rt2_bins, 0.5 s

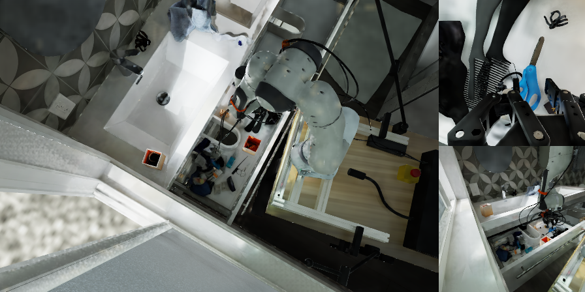R 334 -195 -206, -15 -1 -99, 97 16 -15, 40. Camera 303 345 1194, 7 -20 -98, -94 -33 0

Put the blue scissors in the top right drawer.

0 128 128 128 127 128 129 138
